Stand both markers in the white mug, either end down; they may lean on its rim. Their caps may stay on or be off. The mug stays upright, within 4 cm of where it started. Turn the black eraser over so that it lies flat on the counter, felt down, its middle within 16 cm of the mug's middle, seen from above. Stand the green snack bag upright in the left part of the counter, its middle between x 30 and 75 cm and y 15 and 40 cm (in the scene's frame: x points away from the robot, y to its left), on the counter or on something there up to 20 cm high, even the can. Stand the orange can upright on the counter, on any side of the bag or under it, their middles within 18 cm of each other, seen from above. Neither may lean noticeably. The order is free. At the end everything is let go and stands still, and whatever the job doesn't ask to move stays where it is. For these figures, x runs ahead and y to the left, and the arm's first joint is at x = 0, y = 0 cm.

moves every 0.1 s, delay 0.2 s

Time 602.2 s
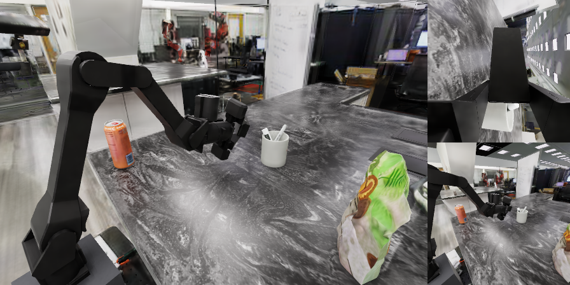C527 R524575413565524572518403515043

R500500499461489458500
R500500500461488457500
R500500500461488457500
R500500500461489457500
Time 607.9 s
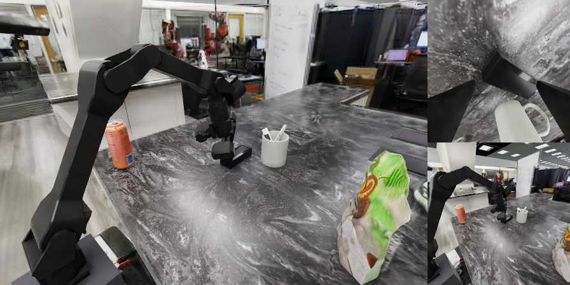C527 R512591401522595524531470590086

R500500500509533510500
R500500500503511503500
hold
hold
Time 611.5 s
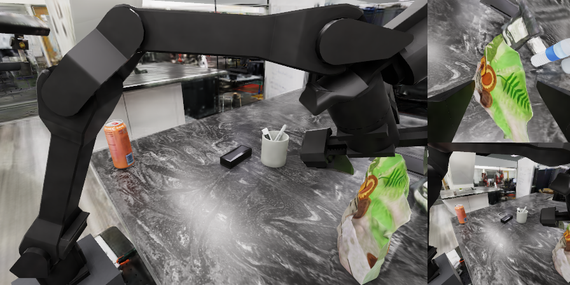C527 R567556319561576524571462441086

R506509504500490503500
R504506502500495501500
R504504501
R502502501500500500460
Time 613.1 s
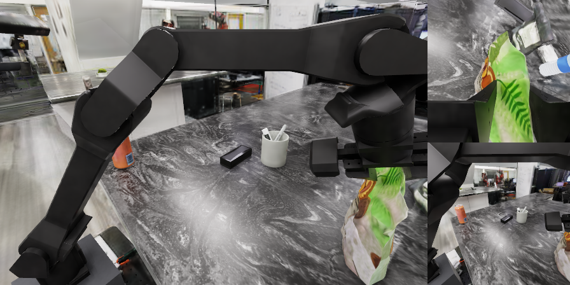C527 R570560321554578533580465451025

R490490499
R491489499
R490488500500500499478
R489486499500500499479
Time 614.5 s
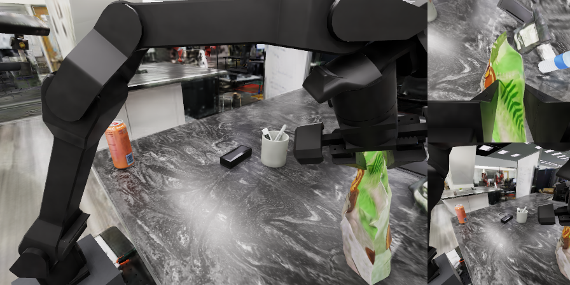C527 R563553320554578532580466450020

hold
R498499505500499500490
R494498521500496500490
R487497542501492501490
R478498562502489502490
R467497576502486502490
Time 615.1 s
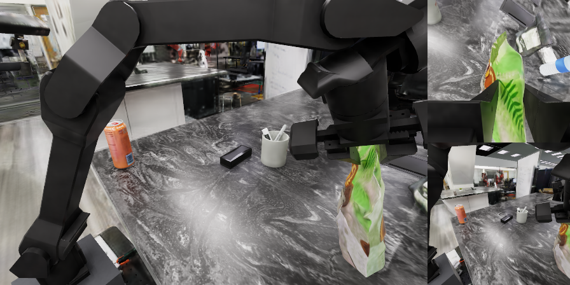C527 R560552328552578535582465455020

R454496587502483502490
R441496591502481502490
R428498590503479502490
R416499586503478503490
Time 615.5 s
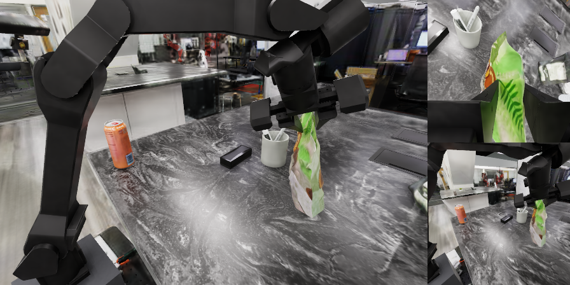C527 R543550361540578548591469474020

R407500578502477503490
R401501566501477504490
R398504553501478504490
R400505539501479504490
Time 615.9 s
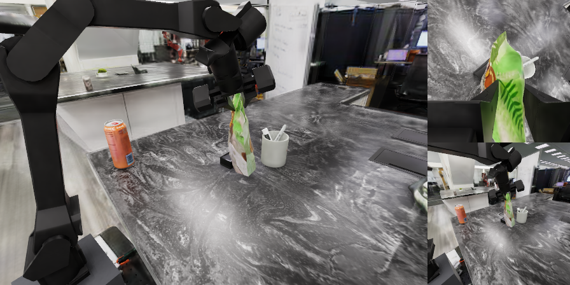C527 R506549393520578560596473503020

R405506527501480503490
R414506516501482503490
R425506508500484503490
R440505502500487502490
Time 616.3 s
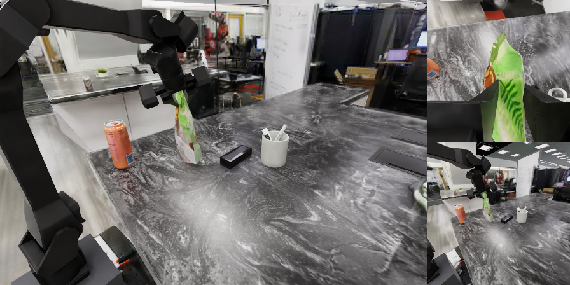C527 R468551405499577564593477529020

R457505499500491502490
R475503498500495501490
R490502499
R498501500
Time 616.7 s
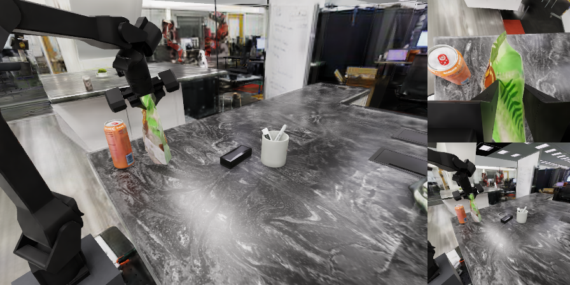C527 R449552405489577563588479542020

hold
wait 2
R499506501497500500490
R499512503494499501490
R499515503493499501490
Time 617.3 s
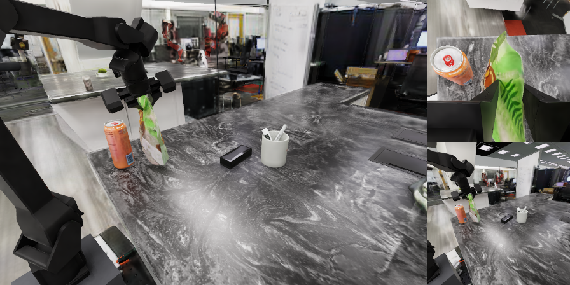C527 R449553405489577563588479542020

R500515502493498501490
R500509500496499500490
R499505500
R500504500
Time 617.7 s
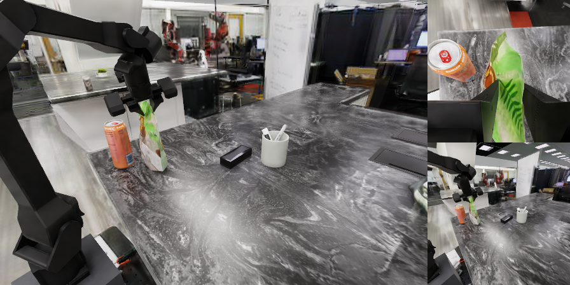C527 R448558406487582555588484545020

R500503501500500500540
R500501500500500500540
R500500500500500500540
R500501500500500500540
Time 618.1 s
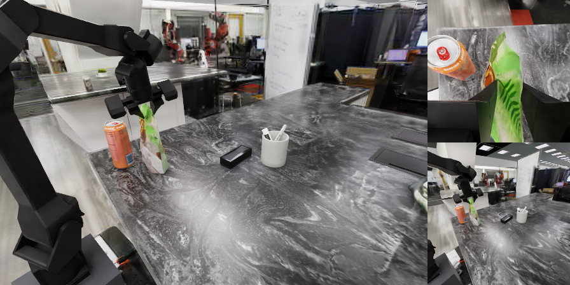C527 R448559406487583555588484545045

R500501500500500500522
R500501500500500500512
hold
hold
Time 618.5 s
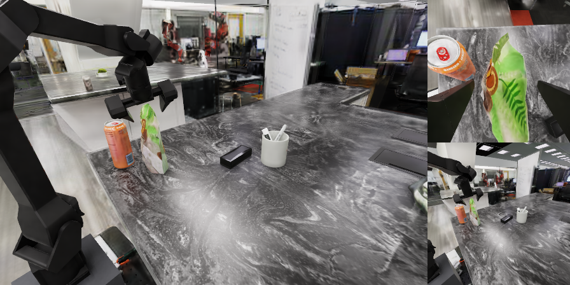C527 R448559406487582555588483545088

hold
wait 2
R501495497
R502490493
R502487491
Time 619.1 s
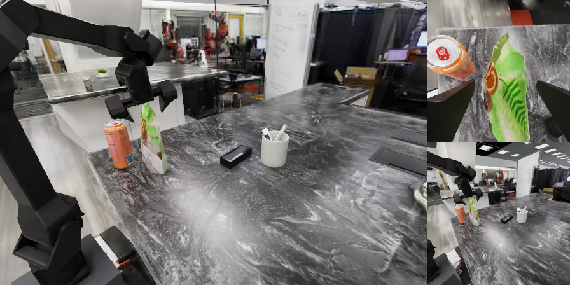C527 R449559405487582555588484545086

R501490492
R502489493
R501488492
R502487492
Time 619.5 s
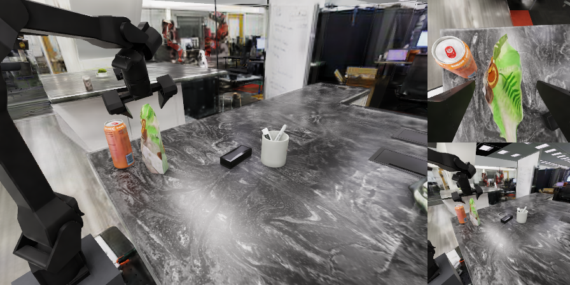C527 R449555402487582555588484545086

R501490493
R502490493
R502489492
R502487491
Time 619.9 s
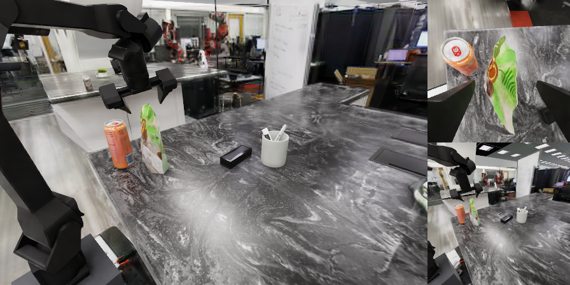C527 R450550399487582555588484545086

R501489493
R500495496
hold
hold
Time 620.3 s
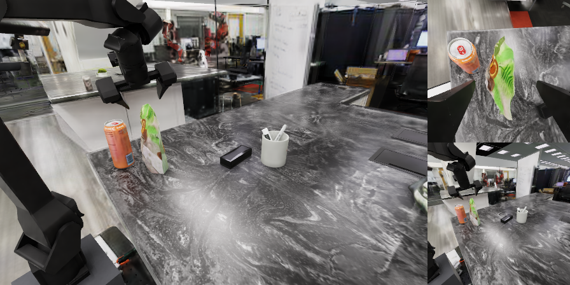C527 R451546397487582555588484545086

hold
hold
hold
hold
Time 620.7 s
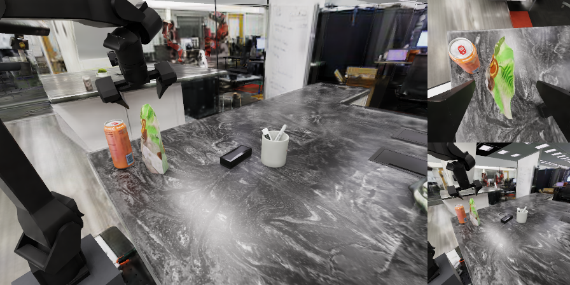C527 R451546396487582555588484545086

hold
hold
hold
hold
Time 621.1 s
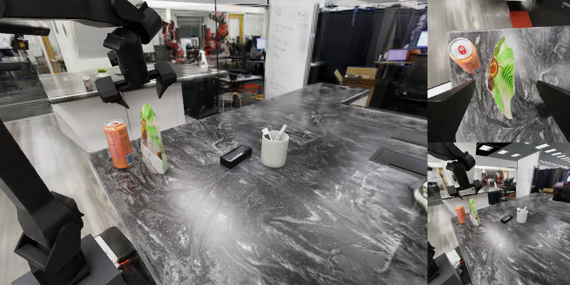C527 R451546396487582555588484545086

hold
hold
hold
hold
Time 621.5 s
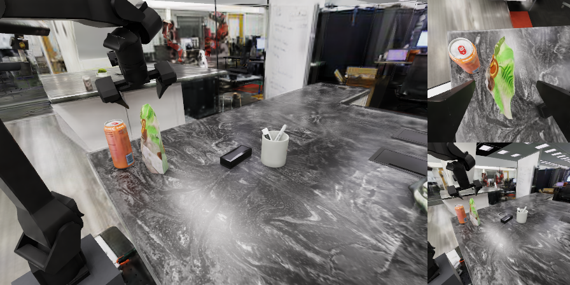C527 R451546396487582555588484545086

done
